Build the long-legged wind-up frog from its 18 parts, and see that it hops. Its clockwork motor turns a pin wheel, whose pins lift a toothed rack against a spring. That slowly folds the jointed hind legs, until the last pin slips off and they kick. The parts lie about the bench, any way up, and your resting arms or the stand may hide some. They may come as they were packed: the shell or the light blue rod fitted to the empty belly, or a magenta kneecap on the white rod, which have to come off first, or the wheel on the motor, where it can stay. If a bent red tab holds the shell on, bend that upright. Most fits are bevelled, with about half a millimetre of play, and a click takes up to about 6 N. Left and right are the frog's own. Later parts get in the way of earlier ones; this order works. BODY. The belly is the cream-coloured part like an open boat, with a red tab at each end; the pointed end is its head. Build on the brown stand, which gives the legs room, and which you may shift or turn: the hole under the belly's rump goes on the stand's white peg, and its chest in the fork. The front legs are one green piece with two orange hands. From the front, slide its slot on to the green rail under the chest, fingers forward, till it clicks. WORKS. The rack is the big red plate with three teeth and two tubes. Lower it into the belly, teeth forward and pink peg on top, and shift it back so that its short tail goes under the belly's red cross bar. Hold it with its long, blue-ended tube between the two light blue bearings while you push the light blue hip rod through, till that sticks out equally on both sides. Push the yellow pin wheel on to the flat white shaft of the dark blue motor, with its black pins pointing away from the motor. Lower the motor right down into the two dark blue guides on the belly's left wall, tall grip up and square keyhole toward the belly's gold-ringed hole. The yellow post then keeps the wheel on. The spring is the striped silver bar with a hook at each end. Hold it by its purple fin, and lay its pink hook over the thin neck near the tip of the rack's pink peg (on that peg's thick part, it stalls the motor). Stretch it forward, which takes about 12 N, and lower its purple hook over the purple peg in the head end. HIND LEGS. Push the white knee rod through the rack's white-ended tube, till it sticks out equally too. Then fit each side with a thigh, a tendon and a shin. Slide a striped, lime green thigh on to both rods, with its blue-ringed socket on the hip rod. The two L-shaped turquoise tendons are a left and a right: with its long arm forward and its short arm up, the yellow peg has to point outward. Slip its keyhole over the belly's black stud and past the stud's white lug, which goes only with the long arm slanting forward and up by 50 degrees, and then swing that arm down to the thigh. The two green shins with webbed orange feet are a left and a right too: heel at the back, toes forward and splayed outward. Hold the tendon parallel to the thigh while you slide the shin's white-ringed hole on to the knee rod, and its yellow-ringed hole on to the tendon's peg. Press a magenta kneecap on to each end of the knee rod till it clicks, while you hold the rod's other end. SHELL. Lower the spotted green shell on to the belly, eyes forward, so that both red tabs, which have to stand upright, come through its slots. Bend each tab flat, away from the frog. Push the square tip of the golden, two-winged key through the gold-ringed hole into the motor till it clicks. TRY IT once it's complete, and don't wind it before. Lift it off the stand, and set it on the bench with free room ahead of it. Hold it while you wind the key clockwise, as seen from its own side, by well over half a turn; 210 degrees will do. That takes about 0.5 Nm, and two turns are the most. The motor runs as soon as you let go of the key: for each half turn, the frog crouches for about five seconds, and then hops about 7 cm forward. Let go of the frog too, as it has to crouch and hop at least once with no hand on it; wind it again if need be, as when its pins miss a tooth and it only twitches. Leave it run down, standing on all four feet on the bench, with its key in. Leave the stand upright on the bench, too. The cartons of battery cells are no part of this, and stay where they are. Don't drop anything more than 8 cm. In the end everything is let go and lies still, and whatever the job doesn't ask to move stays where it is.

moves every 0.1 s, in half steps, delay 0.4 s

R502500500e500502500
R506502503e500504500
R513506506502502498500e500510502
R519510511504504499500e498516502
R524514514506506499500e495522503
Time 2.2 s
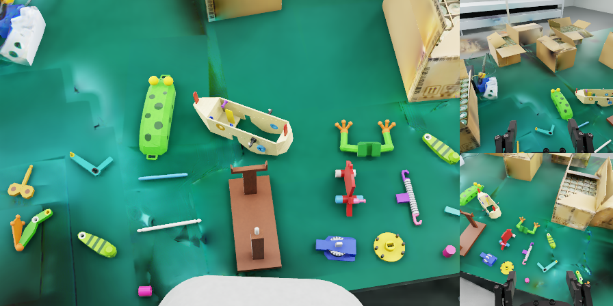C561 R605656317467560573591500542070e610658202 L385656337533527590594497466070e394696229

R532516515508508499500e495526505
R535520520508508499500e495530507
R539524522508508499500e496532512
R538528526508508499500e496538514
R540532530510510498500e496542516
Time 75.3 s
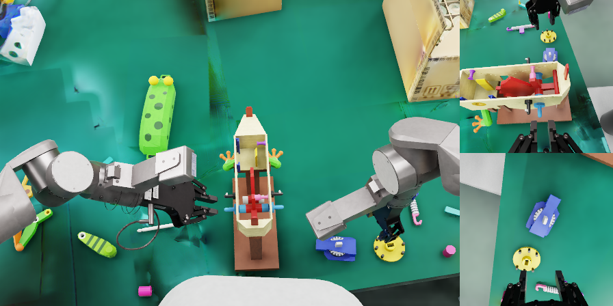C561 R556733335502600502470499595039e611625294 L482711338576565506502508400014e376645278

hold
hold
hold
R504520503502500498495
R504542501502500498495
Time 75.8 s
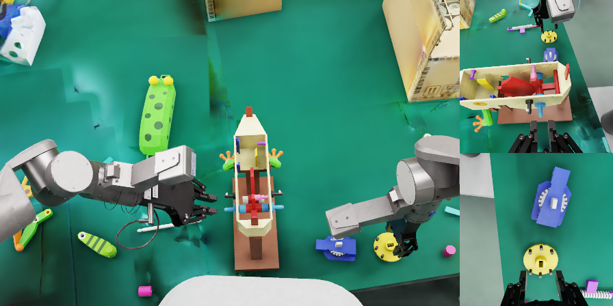C561 R563743332501600498486502599039e616635290 L482711339576565507502508400014e376645278

R503546496498500500490
R501542494498500500493e501538504
R500524498e505532497
R499510492
R502502498500502500479
R502500500500500500479
R500500500500500500487
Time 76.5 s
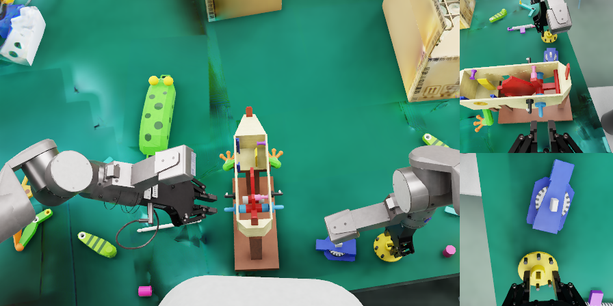C561 R563751333501600500486501599029e615639292 L482711339576565507502508400014e376645278

R500500500500500500490
R500500500500500500490
R500500500500500500490
hold
hold
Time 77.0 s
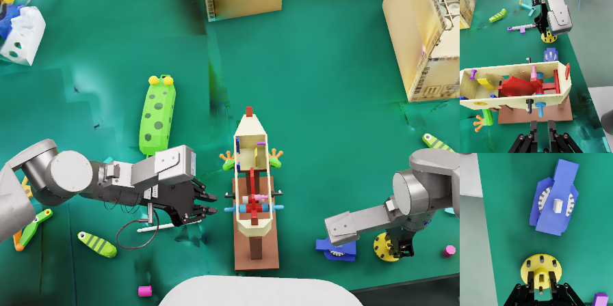C561 R563751332501600499486501599019e616640291 L482711339576565507502508400014e376645278

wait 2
R500470500
R498440500500498500490
R489442504502470500490
R481460507502442500490
R480480501500430500490e495494505
R478490501500428500490e495502507
R476498496500430502490
R476498498500430502490
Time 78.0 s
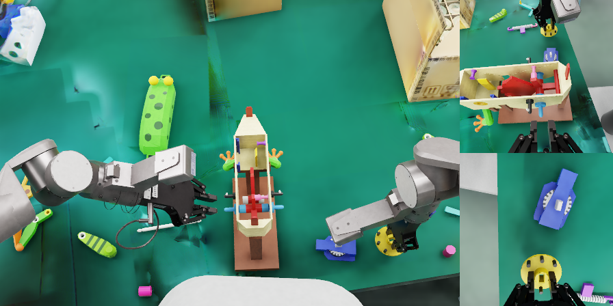C561 R562742332501600499472501596019e617637289 L482711339576565507502508400014e376645278

R480498499500428500490
R480496501500428500490
R480496501500428500490
R479496503500430500490e487504516
R480498501500430500490e487510516
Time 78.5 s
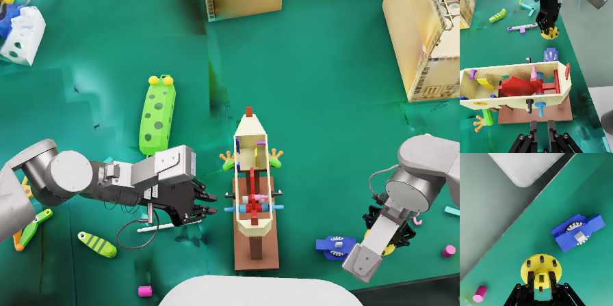C561 R556740332500600500419500558019e615635292 L482711339576565507502508400014e376645278

R476498500500430500490
R476498498500428500490
R476496500500428500490
R476496500500428500490
R476496500500428502490
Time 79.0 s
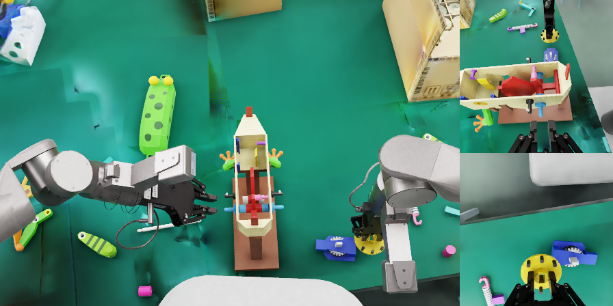C561 R551739333500600501400500496019e612635296 L482711339576565507502508400014e376645278

R476496498498428502490
R476498496498430500490e481504517
R474498496498430500490e472480524
R478496497500428498490
R480496497500424498490
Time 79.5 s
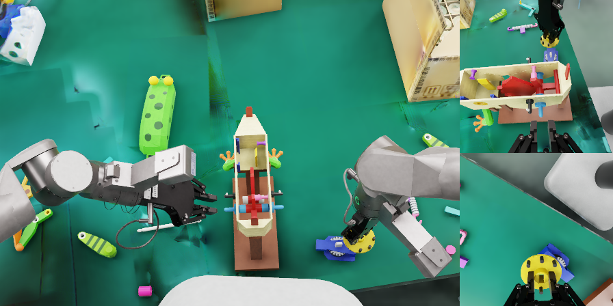C561 R545738333499600501425499434019e607635301 L482711339576565507502508400014e376645278

R480496497498424500490e447430526
R490512500500444498490e456460522
R499532504503464496490
R501526496498484498490
R503510494
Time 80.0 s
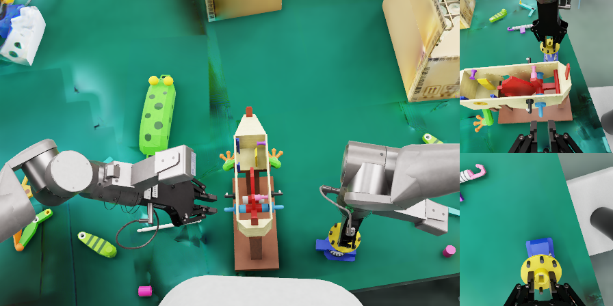C561 R537738332496600498488498401019e600630306 L482711339576565507502508400014e376645278

hold
hold
hold
R503506496
R503512492502502498490
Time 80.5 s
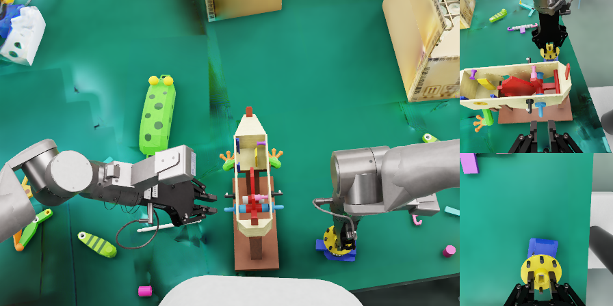C561 R537741333498600499503499400019e595627309 L482711339576565507502508400014e376645278

R501510494
R499504494
Re506510499
Re506510499
hold
hold
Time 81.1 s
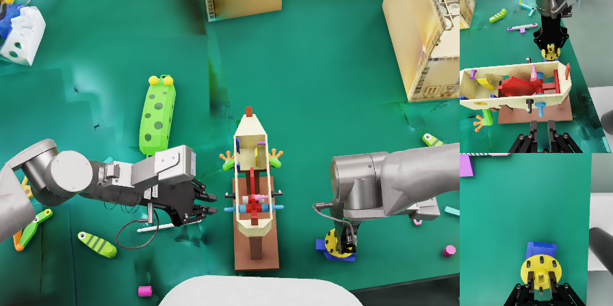C561 R538743332499600499503499400019e595628309 L482711339576565507502508400014e376645278

hold
R500502500
R500504500
R500506500
R500506502
R500506502
R500506502e504516501
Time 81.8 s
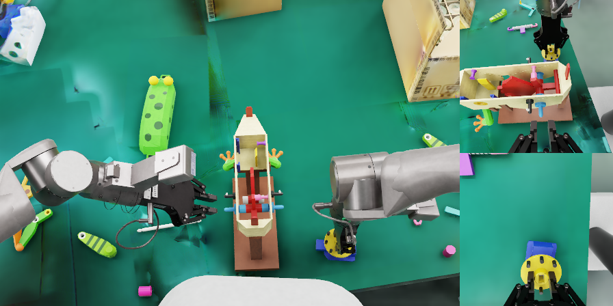C561 R537743332499600499503499400019e595629309 L482711339576565507502508400014e376645278

R500506502e504516501
R500508500
R500508502
R499506504
R499506504
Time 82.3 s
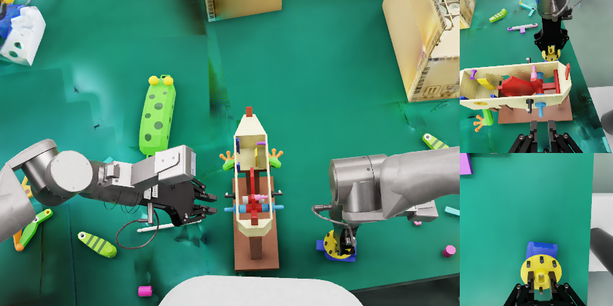C561 R537745332499600499503500400019e596631309 L482711339576565507502508400014e376645278

R499506504
R500506502
R500508502
R500506502
R500504502
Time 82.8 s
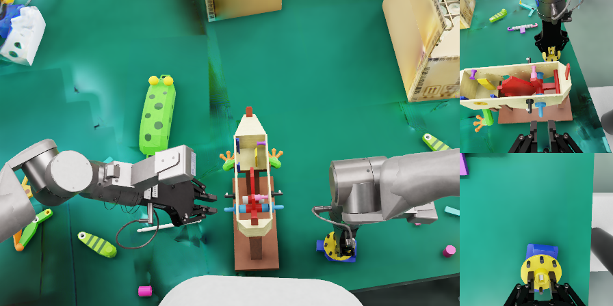C561 R537746332499600499502499400019e596632309 L482711339576565507502508400014e376645278

R500504502
R500500500
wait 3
R504500499500486500490
R507500495500472500490
R511500494500468498490
R513500494500466498490
R513500494498466500490
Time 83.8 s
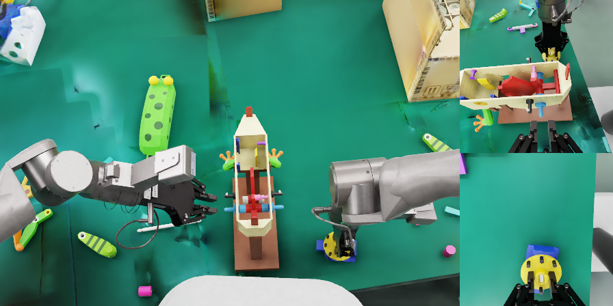C561 R537747332499600499504500400019e596632310 L482711339576565507502508400014e376645278

R513500494498468500490
R513500494500468498490
R513500492500468498490
R509500495500482498490e483478503
R504500499e485484504
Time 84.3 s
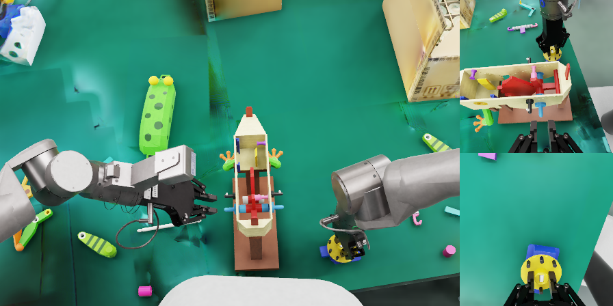C561 R540747331498600499536500407019e594626310 L482711339576565507502508400014e376645278

hold
hold
hold
R500502498498498500514 L458508498499486496522
R500502498498498500508 L416514495496474489522
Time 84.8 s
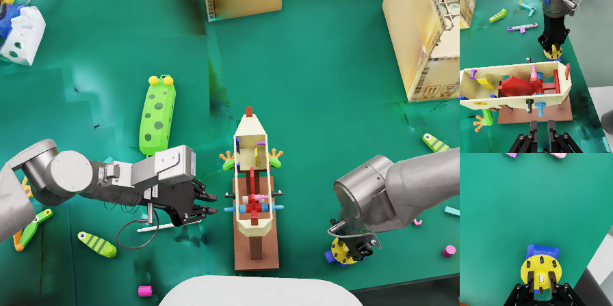C561 R541747330500600499549500413019e591623310 L482711339576565507502508400014e376645277

R497474504503500505505 L420538478493476479514
R493448507509500509500 L449552462493484469500
R482430509509512522505 L493570456492494462500
R472428510505522533505e568482440 L524578465494500459500
R463434515499534546513e586514430 L568560468495512469500
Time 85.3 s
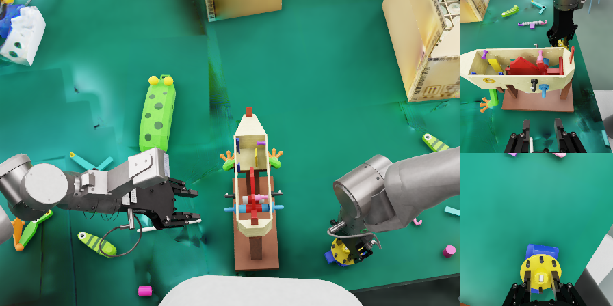C561 R541746329499600499549500413027e593622309 L472712339578560514513507401035e373646269

R459442516494544554511 L591542474495518479500
R459446514491548557507 L608518480501520482500
R460448512491546555500 L608518482500520484500
R462452508487548555500e565580421 L565510488500512490500
R463456506486550554500e554584423 L523506493499504496500
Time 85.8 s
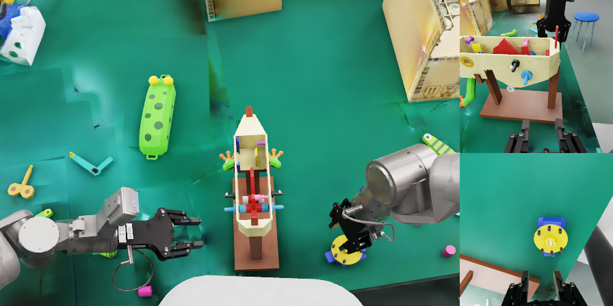C561 R533730332468595505525513404040e609622294 L480726331594533510511500401036e375654272

R466470499480552552500
R465478491476548549500
R470488487471548546500
R472494486467548543500
R481504489468550538500
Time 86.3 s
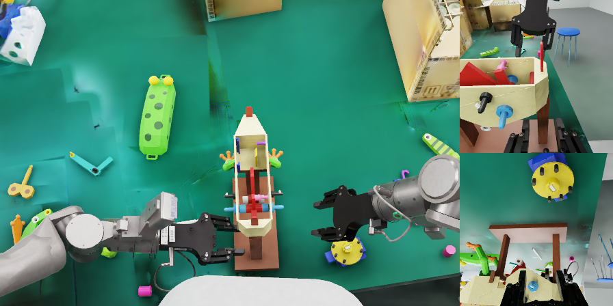C561 R523718334432571518476502403041e624637277 L493728329596526503503500400036e381661283

R491510493466552535500e506526473
R506516503463554531500e506524477
R514520512462556526500
R527524520465558519500
R536524526465560515500
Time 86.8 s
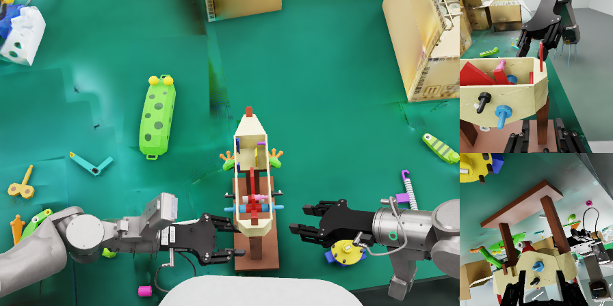C561 R517715333421550535444466424041e627643269 L493728329597526502503499400036e382661283

R552524532466560511500
R561522538469560507500
R572520546469564503500
R576520546470562499500
R535514524462554494500
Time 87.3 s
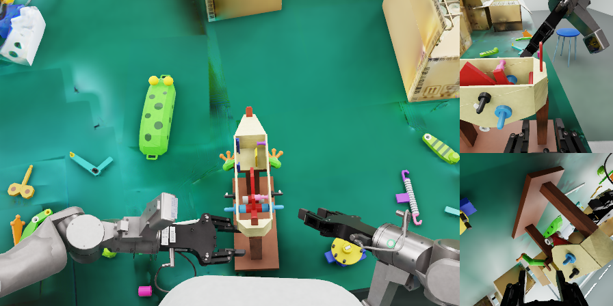C561 R524721339438552558426436478041e627647267 L493728328597526502503499400036e382661283

R497510504457550493500
R446506471451538492500
R427512450447532490500
R445526447447534488500
R475542450450540486500
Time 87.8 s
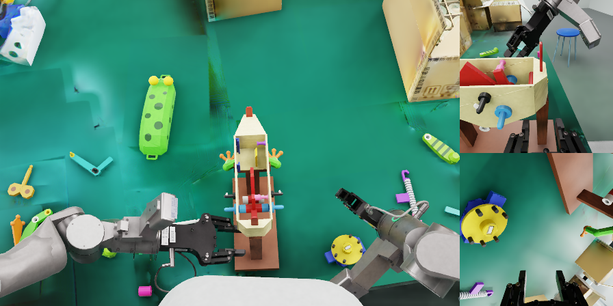C561 R541729346476575562431442544041e624647275 L493728328597526502503499400036e382661283

R496554449448542486500
R500558447448544486500
R500536476471526491500
R496512497492506499500e486500512
Re497492504
